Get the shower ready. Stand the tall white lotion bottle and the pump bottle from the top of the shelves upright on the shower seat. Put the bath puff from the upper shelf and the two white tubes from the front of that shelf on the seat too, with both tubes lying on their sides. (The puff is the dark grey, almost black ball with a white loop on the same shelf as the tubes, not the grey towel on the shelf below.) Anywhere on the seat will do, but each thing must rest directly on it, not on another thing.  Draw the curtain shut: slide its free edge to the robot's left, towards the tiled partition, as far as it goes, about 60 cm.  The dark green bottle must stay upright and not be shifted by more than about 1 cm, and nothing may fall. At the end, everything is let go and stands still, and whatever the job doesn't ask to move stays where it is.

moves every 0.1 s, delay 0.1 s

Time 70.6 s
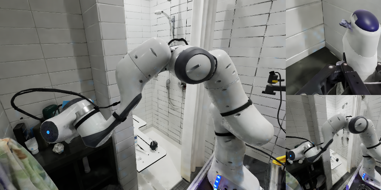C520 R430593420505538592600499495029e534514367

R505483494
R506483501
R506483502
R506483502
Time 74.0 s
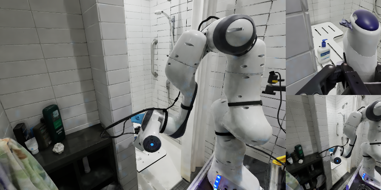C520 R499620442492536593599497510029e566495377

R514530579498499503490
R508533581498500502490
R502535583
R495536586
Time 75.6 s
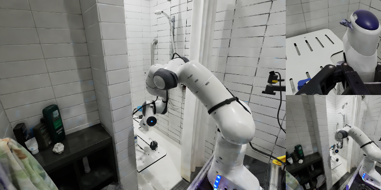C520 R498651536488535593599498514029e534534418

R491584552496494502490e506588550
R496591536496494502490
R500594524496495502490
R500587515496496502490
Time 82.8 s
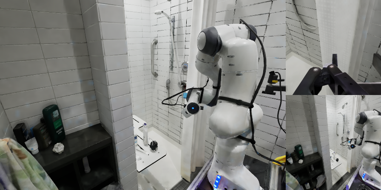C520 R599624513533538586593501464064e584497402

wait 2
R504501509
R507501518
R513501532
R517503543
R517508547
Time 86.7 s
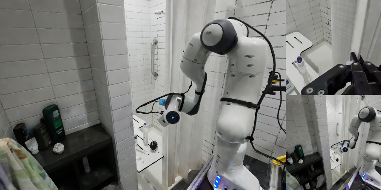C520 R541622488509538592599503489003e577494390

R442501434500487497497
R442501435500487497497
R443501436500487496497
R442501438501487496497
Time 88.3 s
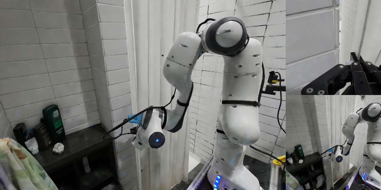C520 R486622442473538588596503528003e565495380

R495501489502499497497
R496501489502499497497
R496501489502499497497
R495501490502499497497
R494501491
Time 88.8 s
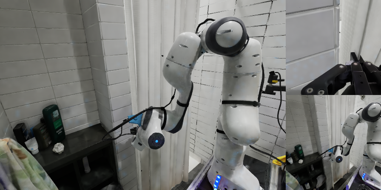C520 R486622441474538589596501527003e565495380

R493501493
R493501493
R493501494
R493501493
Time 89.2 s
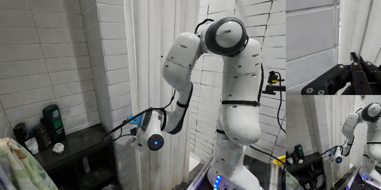C520 R487622441475537590596500527003e564496379

R493501493
R493501493
R493501493
R493501493
R493501493
R495501496499498500523
R497501498499498500523
R501500488499498500522
R509499483499500500512
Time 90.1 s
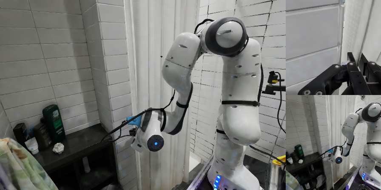C520 R485622439473537589596500529018e564496379

R517497471
R525494460
R528490461
R528486466
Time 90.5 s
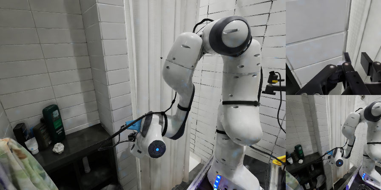C520 R485624428472539588595500530026e564495376

R525485484502502501500
R521486499502502501500
R518488509502503501500
R516490513502504501500
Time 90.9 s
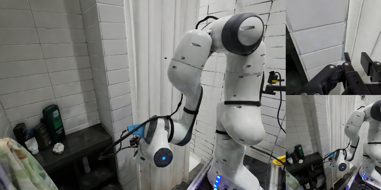C520 R488623418471539587595500532026e567494373

R515491513501504500500
R514492512501503500500
R513493511
R510494509
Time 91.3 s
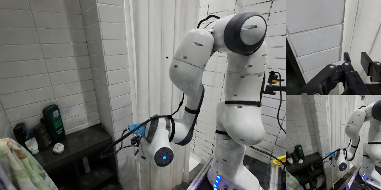C520 R490622420472538588595499530026e569494372

R506497506
R502499503
R499502500
R498503499
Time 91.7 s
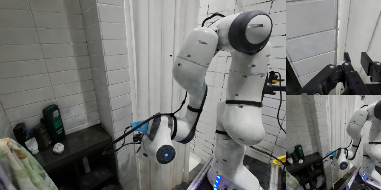C520 R492620422473537589596500529026e572493372

R498504499
R498504499
R498504499
R498504499
R498504499
R498503499
R498502500
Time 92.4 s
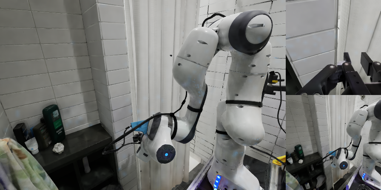C520 R492620422473538589596500529026e572493372

R498502500
R498501500
R498501500
R498501500
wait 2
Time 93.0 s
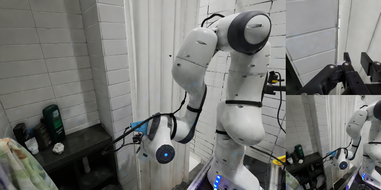C520 R492621421474538589596500529026e571493372

hold
hold
hold
hold
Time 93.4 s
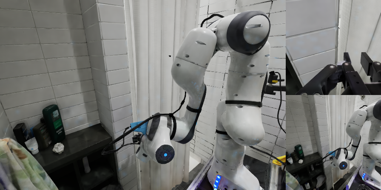C520 R492621421474538589596499529026e571493372

hold
hold
hold
hold
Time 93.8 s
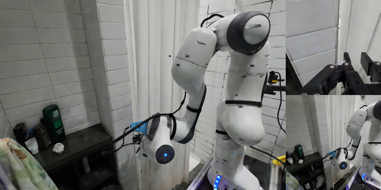C520 R492621421474538589596499529026e571493372

hold
hold
hold
hold
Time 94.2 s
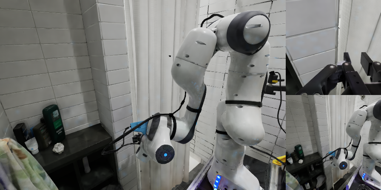C520 R492621421474538589596499529026e571493372

done
